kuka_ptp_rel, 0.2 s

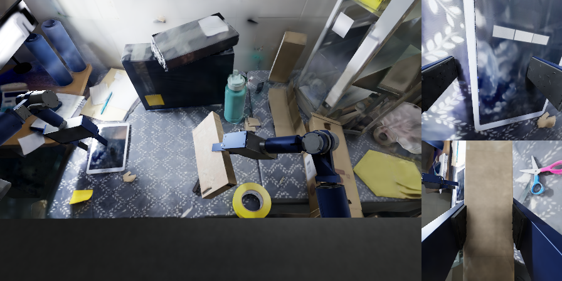R joints -90 94 79 -114 33 83 16, 459 -31 200, 34 66 -67, 12 -74 -66, 36. L joints -124 -63 122 -50 -51 69 -8, 578 507 33, 9 -18 -98, 13 -97 20, 86. Torso joints 583. Base. Head 0 57. Camera 120 2 788, 54 0 -84, 0 -100 0

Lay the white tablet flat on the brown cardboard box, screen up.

R: GRIP(0.0)
L: PTP_REL {A1 0.00, A2 -0.22, A3 0.00, A4 0.59, A5 0.01, A6 -0.32, A7 0.32}
